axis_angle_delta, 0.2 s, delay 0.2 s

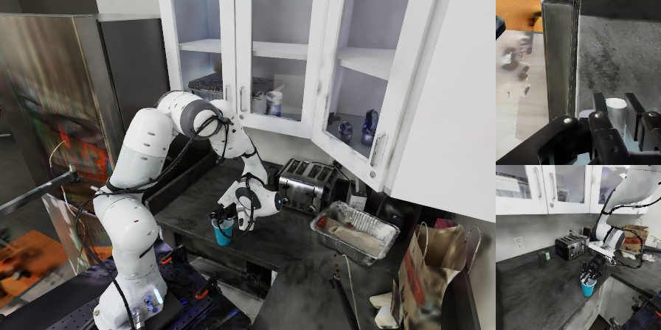R 400 112 143, -22 84 -50, 95 29 6, 20. Camera -224 -656 943, 65 58 -49, 67 -74 0

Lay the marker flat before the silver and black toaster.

position: -0.6 1.7 8.3; rotation: 0.21 0.85 0.48 0.1; gripper: 0.0
